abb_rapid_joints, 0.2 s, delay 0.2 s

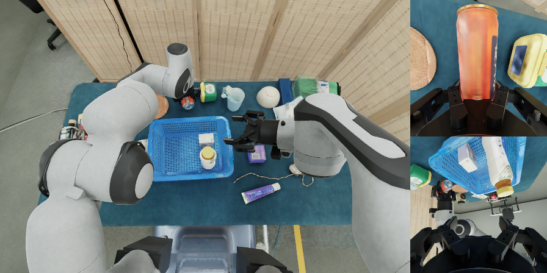R joints -1 -5 4 -140 80 119 14, 496 -50 285, 20 86 -46, -95 28 11, 82. L joints -3 51 -7 -78 7 128 -75, 728 148 51, 0 0 -100, 32 -95 0, 52. Camera 244 1 858, 36 5 -93, 10 -99 -1
T_ROB_R: MoveAbsJ [-1.3,-4.7,4.2,-139.9,80.1,119.5,13.6], vmax, fine, tool0;
T_ROB_R: g_MoveTo 82.2;
T_ROB_L: MoveAbsJ [-2.9,50.5,-6.8,-78.3,6.6,128.5,-75.3], vmax, fine, tool0;
T_ROB_L: g_MoveTo 51.8;

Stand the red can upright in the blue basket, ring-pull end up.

T_ROB_R: MoveAbsJ [-1.2,0.3,4.2,-133.7,79.0,117.5,23.6], vmax, fine, tool0;
T_ROB_R: g_MoveTo 81.9;
T_ROB_L: MoveAbsJ [-2.4,42.7,-7.3,-84.6,6.3,128.6,-72.3], vmax, fine, tool0;
T_ROB_L: g_MoveTo 52.1;
